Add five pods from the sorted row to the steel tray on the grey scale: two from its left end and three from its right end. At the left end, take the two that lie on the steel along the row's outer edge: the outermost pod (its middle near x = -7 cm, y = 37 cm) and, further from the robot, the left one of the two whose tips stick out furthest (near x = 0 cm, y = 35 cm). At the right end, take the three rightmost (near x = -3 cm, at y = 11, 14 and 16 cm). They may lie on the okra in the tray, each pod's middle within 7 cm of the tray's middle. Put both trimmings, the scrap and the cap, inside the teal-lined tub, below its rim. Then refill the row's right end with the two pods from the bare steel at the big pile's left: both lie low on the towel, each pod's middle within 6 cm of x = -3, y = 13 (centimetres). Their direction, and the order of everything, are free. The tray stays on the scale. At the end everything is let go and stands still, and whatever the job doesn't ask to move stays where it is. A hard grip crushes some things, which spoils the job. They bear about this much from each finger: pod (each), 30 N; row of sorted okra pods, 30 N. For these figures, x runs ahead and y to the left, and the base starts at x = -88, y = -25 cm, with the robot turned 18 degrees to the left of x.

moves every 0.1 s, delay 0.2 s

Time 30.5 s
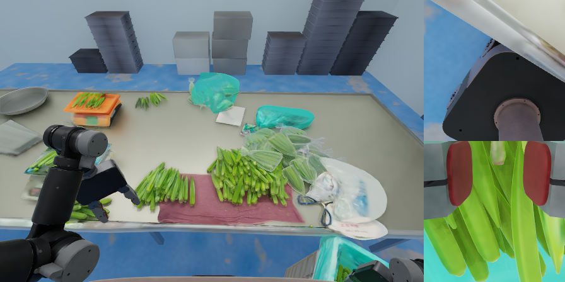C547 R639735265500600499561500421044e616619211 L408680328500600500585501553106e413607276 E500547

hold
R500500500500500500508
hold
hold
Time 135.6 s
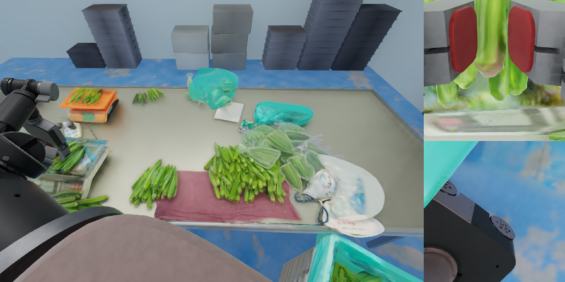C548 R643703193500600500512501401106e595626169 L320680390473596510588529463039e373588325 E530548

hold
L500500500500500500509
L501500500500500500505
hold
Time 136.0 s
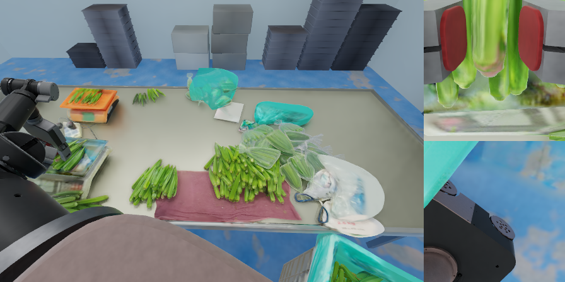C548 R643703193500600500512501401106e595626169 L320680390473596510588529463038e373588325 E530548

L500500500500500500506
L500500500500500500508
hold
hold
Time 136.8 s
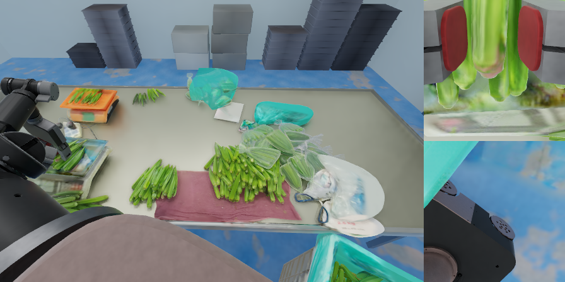C548 R643703193500600500512501401106e595626169 L320680390473596510588529463025e373588325 E530548

L520482493
L534487487
L548497480500500500507
L557502477501500500507
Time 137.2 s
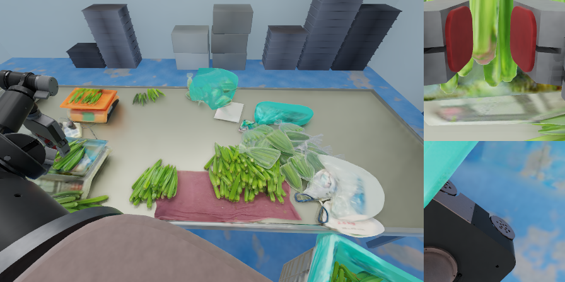C548 R643703193500600500512501401106e595626169 L328673387473596511588529463032e374593321 E530548

L560506479
L559510479
L556514484499501499513
L552518488499501498500
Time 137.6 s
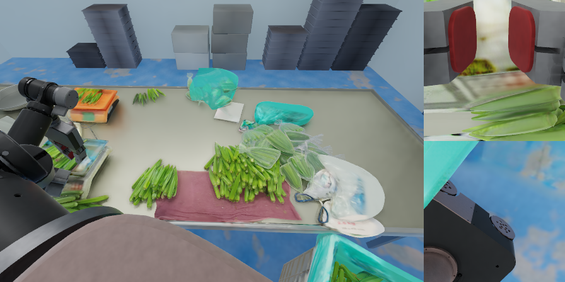C548 R643703193500600501512501401106e595626169 L353675378472595511589530464039e380605315 E530548

L546521492498502494508
L544523494496502492516
L541526498496501492506
L541530500496502491509
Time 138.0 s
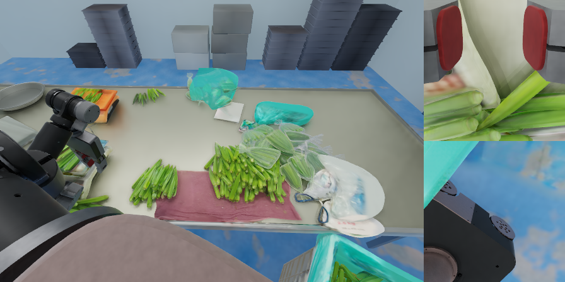C548 R643703193500600501512501401106e595626169 L372684373479597508590523462038e386612313 E530548

L540532500496502491507
L540532501497501492506
L535529501497501493506
L530526501497501493506
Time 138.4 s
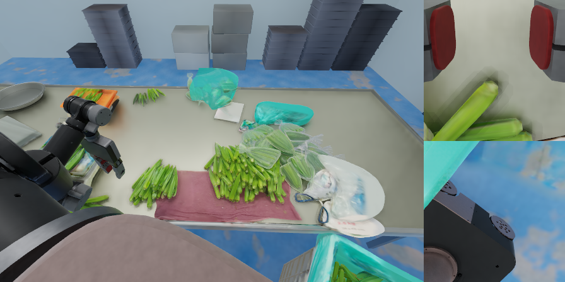C548 R643703193500600501512501401106e595626169 L389697373492600503591509459050e391614314 E530548

L521517501498501495507
L514511500498500497506
L506505500
hold
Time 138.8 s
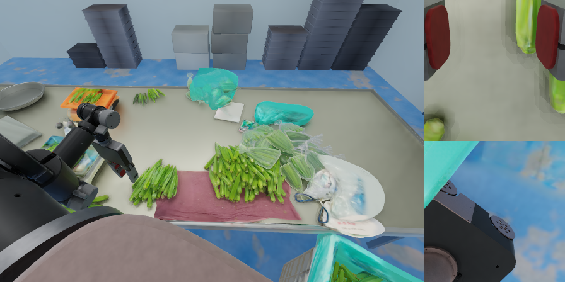C548 R643703193500600501512501401106e595626169 L399705374499600500591501458055e394615315 E530548

L500500500500500500508
hold
hold
L500500500500500500505
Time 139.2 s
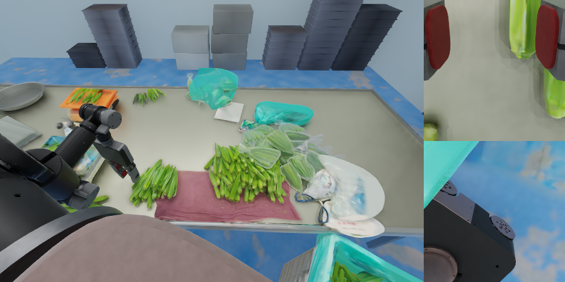C548 R643703193500600501512501401106e595626169 L399706374499600499591500458052e394615316 E530548

L500500500500500500506
hold
hold
L500500500500500500509
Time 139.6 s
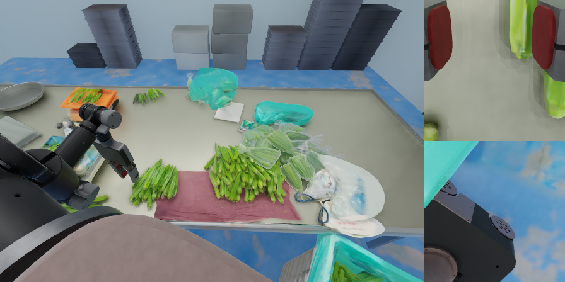C548 R643703193500600501512501401106e595626169 L399705374499600499591500458049e394615316 E530548

hold
hold
L500500500500500500505
L500500500500501500506
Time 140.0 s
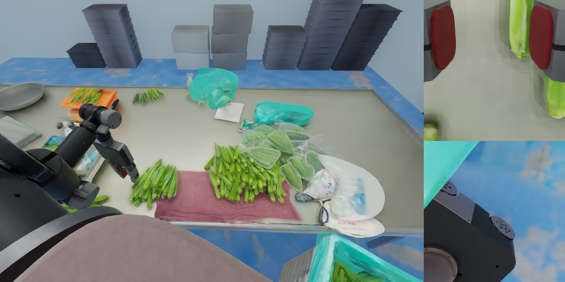C548 R643703193500600501512501401106e595626169 L399705374499600499591500458054e394615316 E530548

hold
hold
L500500500500500500508
hold
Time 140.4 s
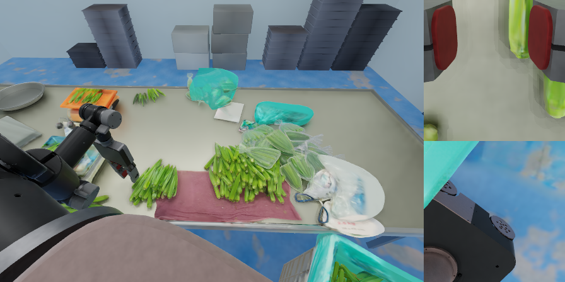C548 R643703193500600501512501401106e595626169 L399706373500600499591500458059e394615316 E530548

hold
hold
L500500500500500500506
hold
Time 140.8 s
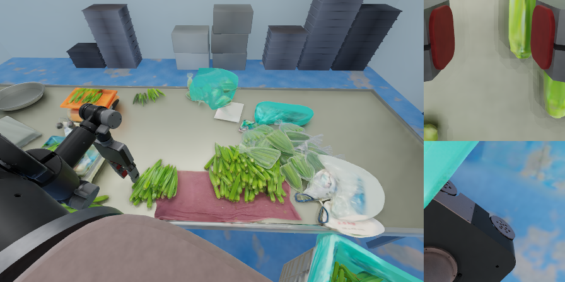C548 R643703193500600501512501401106e595626169 L399706373500600499591500458060e394615316 E530548

hold
L500500500500500500507
hold
hold
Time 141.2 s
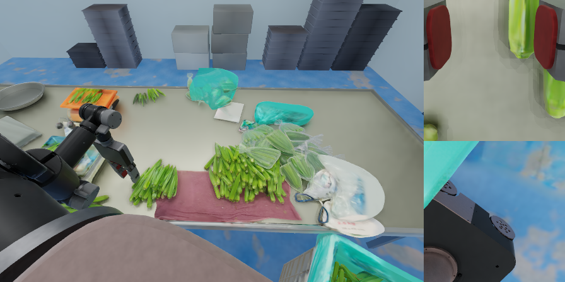C548 R643703193500600501512501401106e595626169 L400706373500600499591500458060e394615316 E530548

hold
L500500500500500500509
hold
hold
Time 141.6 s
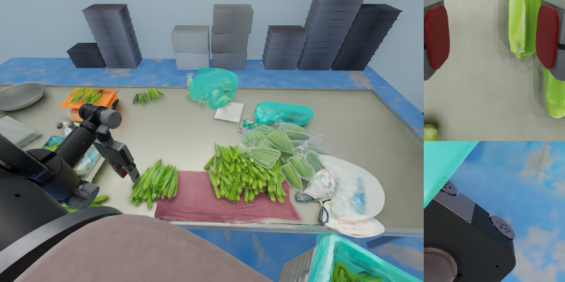C548 R643703193500600501512501401106e595626169 L399706373500600499591500458059e394615316 E530548

L500500500500500500505
L500500500500500500505
hold
hold
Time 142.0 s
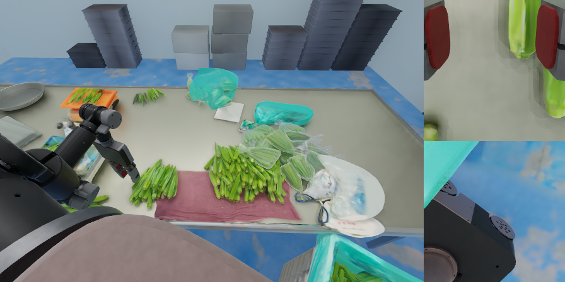C548 R643703193500600501512501401106e595626169 L399706373500600499591500458055e394615316 E530548

L500500500500500500508
hold
hold
hold
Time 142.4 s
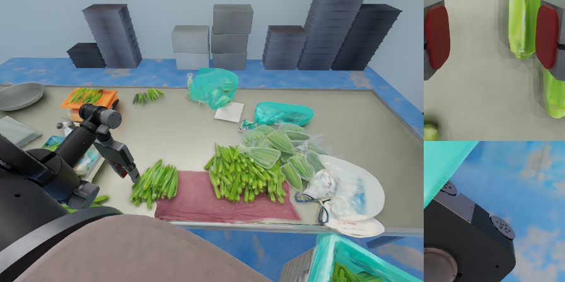C548 R643703193500600501512501401106e595626169 L400706373500600499591500458052e394615316 E530548

L500500500500500500508
hold
hold
L500500500500500500506
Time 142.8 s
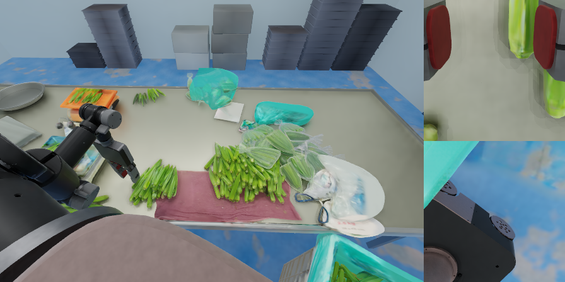C548 R643703193500600501512501401106e595626169 L400706373500600499591500458050e394615316 E530548

L500500500500500500505
hold
hold
L500500500500500500508
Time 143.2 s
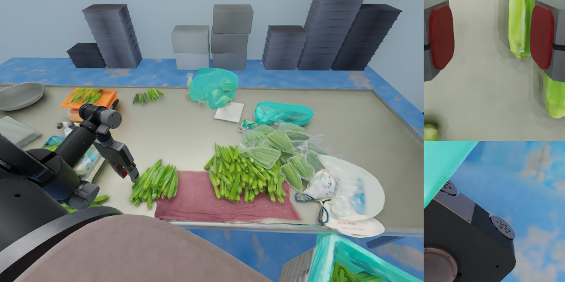C548 R643703193500600501512501401106e595626169 L400706373500600499591500458051e394615316 E530548

hold
hold
L500500500500500500506
L500500500500500500506
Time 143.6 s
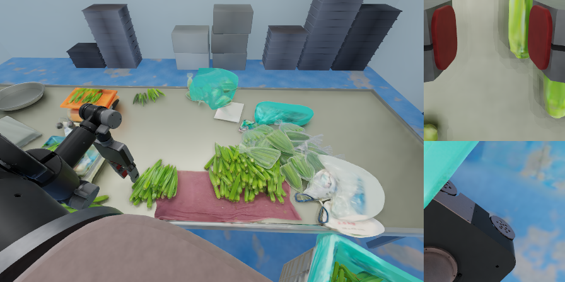C548 R643703193500600501512501401106e595626169 L400706373500600499591500458056e394615316 E530548

hold
hold
L500500500500500500508
hold
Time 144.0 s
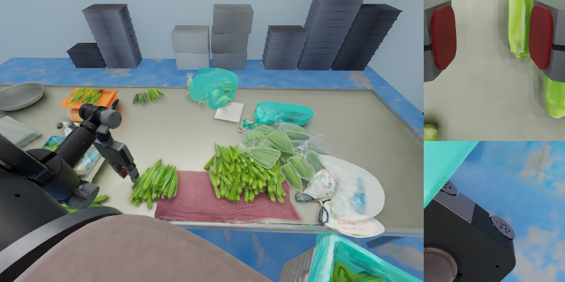C548 R643703193500600501512501401106e595626169 L400706373500600499591500458060e394615316 E530548

hold
L500500500500500500507
hold
hold
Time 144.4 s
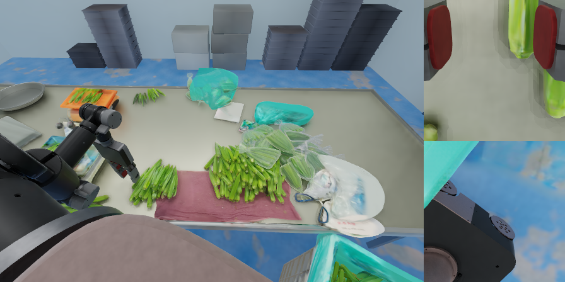C548 R643703193500600501512501401106e595626169 L400706373500600499591500458060e394615316 E530548

hold
L500500500500500500509
hold
hold
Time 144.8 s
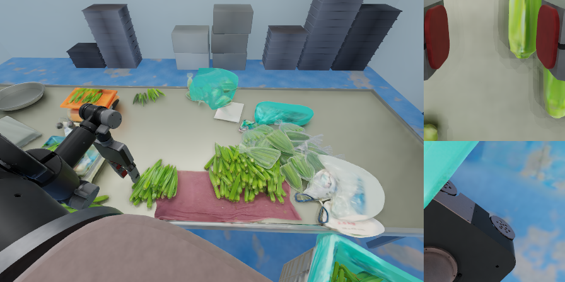C548 R643703193500600501512501401106e595626169 L400706373500600499591500458058e394615316 E530548

L500500500500500500506
hold
hold
hold
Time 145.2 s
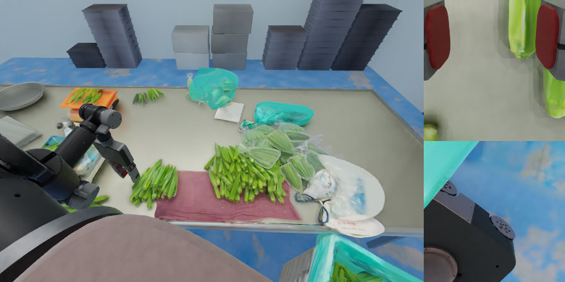C548 R643703193500600501512501401106e595626169 L400706373500600499591500458053e394615316 E530548

L501500500500500500508
hold
hold
L500500500500500500505
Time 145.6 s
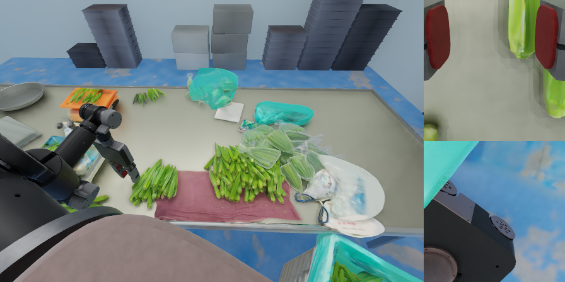C548 R643703193500600501512501401106e595626169 L400706373500600499591500458051e394615316 E530548

hold
hold
hold
L500500500500500500508
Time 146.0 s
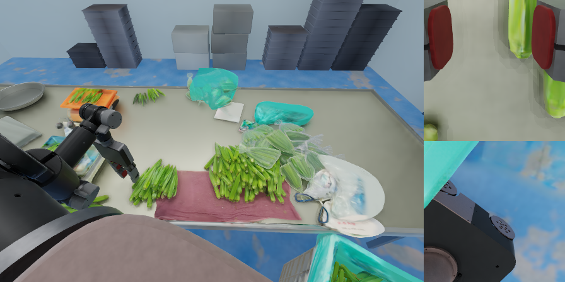C548 R643703193500600501512501401106e595626169 L400706373500600499591500458050e394615316 E530548

hold
hold
L497503493
L495505486
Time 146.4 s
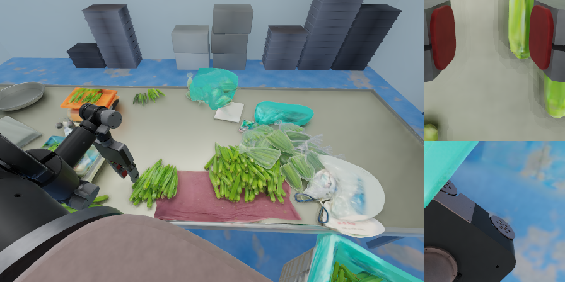C548 R643703193500600501512501401106e595626169 L400706373500600499591500458053e394615315 E530548

L495506482500500500492
L494507482500500500495
L496508488500500500513
L499509495
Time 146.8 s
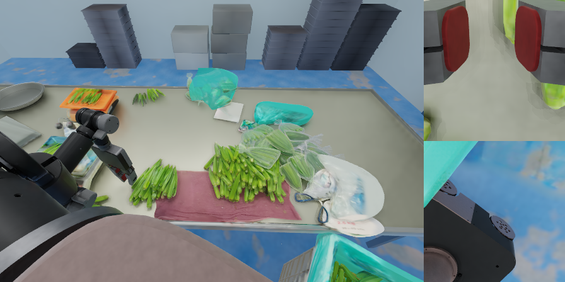C548 R643703193500600501512501401106e595626169 L398708368500600500590500457052e393617311 E530548

L500510498
L500510499500500501509
L496505504500504500500
L492501508500509500500
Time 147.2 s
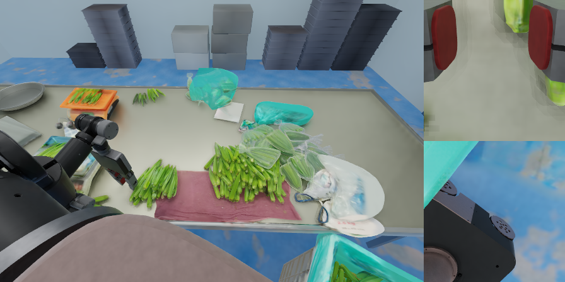C548 R643703193500600501512501401106e595626169 L398711367500600501590501457052e393618308 E530548

L488500510500510500500
L488500511500511500500
L488500511500511500500
L488500511500511500500
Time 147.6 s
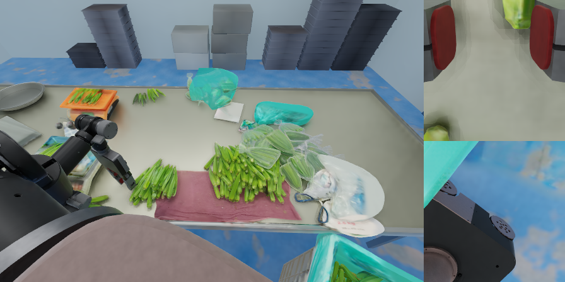C548 R643703193500600501512501401106e595626169 L394713369500600500583500444044e390616310 E530548

L489500510500510501506
L490500509500508501500
L497498505500504500500
L503496502500501500509
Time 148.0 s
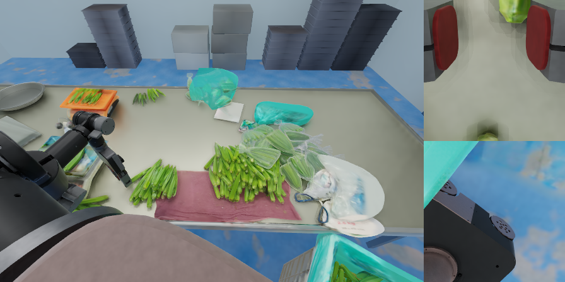C548 R643703193500600501512501401106e595626169 L389713374499600499574500433041e387612314 E530548

L513498502
L520499504
L519500504500500500505
L515500503500500499507
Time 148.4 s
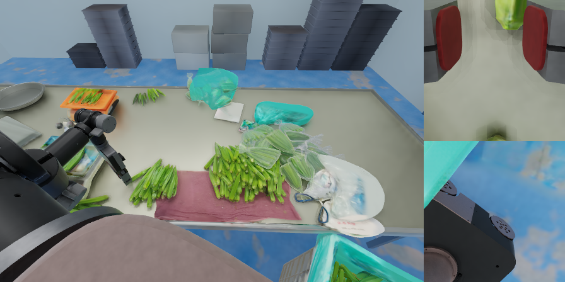C548 R643703193500600501512501401106e595626169 L393712375499600499573500432045e388612316 E530548

L507500502
L502500501
L500500500500500500508
hold
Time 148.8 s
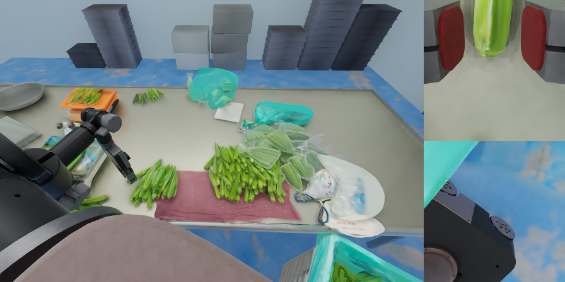C548 R643703193500600501512501401106e595626169 L397711376500600500573500432051e390612317 E530548

hold
L500500500500500500505
L500500500500500500508
hold
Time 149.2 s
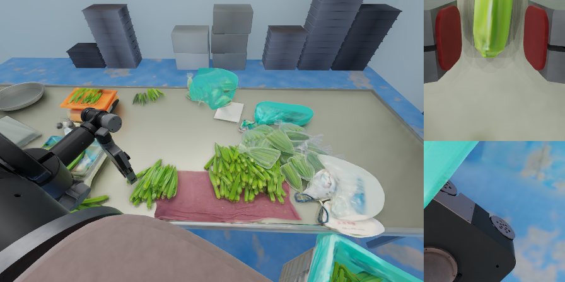C548 R643703193500600501512501401106e595626169 L397711376500600500573500432052e390612317 E530548

hold
L500500500500500500508
hold
hold
